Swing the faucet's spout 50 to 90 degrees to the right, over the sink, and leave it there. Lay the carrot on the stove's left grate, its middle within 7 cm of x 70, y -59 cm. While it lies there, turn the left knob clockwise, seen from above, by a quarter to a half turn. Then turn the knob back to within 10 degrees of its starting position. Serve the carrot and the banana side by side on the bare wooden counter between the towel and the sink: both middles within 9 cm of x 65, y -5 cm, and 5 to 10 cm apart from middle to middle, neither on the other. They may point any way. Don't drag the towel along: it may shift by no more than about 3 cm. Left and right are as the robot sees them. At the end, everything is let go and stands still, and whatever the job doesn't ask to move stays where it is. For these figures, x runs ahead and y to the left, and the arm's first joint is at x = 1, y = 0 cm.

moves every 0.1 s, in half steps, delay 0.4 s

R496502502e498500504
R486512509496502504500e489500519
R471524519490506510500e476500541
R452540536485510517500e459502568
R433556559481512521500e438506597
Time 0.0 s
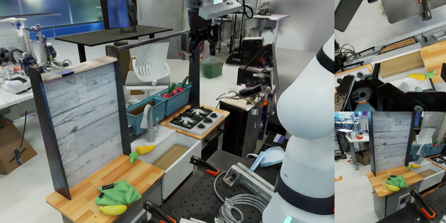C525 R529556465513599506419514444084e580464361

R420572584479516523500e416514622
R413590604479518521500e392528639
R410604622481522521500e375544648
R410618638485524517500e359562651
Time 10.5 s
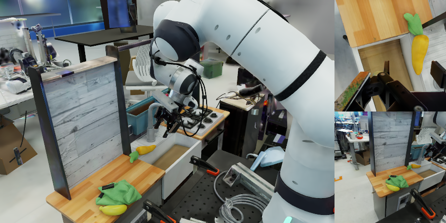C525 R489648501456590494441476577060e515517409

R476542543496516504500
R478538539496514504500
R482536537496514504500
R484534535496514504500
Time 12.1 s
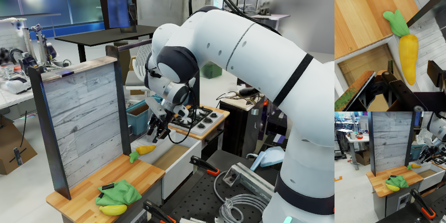C525 R480659509452588495452479585051e516532416

R496496500
R498494500
R502496498
R504496498
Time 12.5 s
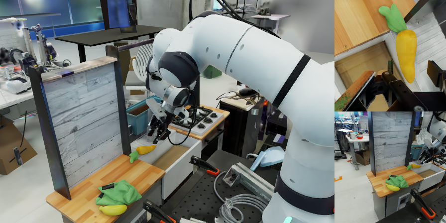C525 R479662511452587496454479587051e516535417

R504496498
R504496498
R504496498
R504496498
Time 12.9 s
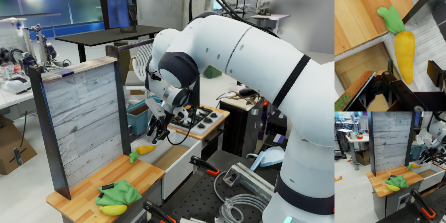C525 R479661511452587496455479587051e516535417

R504496498
R504496498
R504496498
R504496498
R502496498
R502496496
R500498496
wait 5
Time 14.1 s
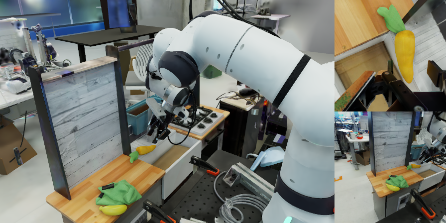C525 R479661511451587496455479587051e516535417

hold
hold
hold
hold
R486524505502498498500
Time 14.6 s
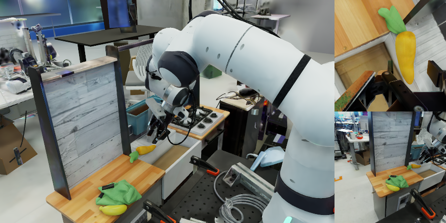C525 R479661510452587496454479587051e516535417

R474546505506496498500
R472550505506496498500
R466562508506496498505
R467566512506496498505
R469562515506496498500
R471558515
R473552515
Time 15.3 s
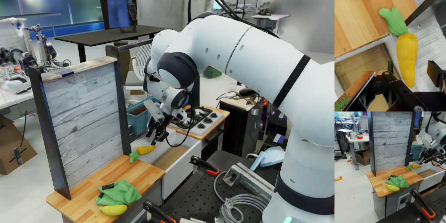C525 R477664509453588496453478585052e515537417

R475546515
R479538515
R479536515
R481536513
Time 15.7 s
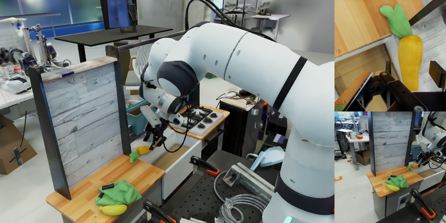C525 R474670509454589497450477583056e515542417

R479536513500506504500
R479538513498506504500
R481534513498506504500
R485530513
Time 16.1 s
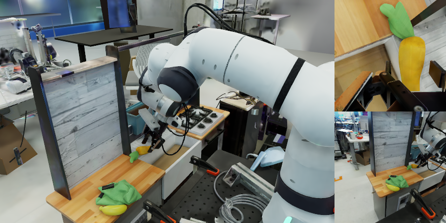C525 R473672509455589498449476583056e515544417

R487524515
R489522515
R489520513
R489520513
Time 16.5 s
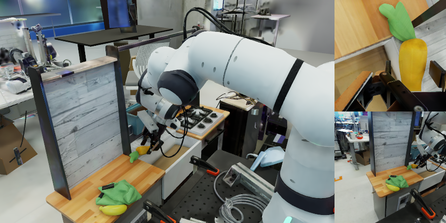C525 R471675509455589498449476583056e515547417

R488518511
R488510511
R488502507
R490498504
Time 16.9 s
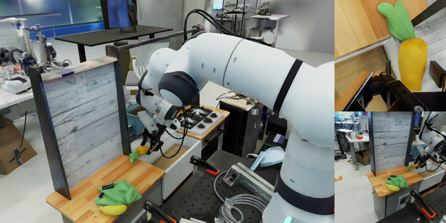C525 R471676510454589498451476584056e515548417

R494496500
R498496500
R502498498
R504498498
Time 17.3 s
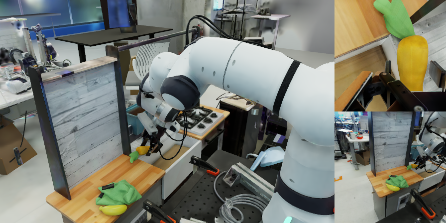C525 R470678511453588498452476584056e516551418

R504498498
R504498498
R504498498
R504498498
R504498498
R504498498
R504498496
R504498496
R502498498
R502496498
R500496498
R500496498
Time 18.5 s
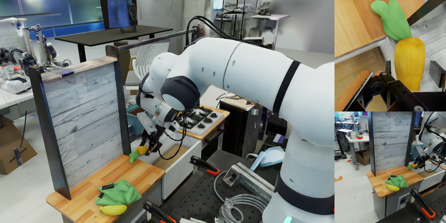C525 R470678511453588498452476584056e517551418

R500496498500498500460
R500496498500498500460
R500496498500498500460
R500498498500498500460
R500498496500498498465
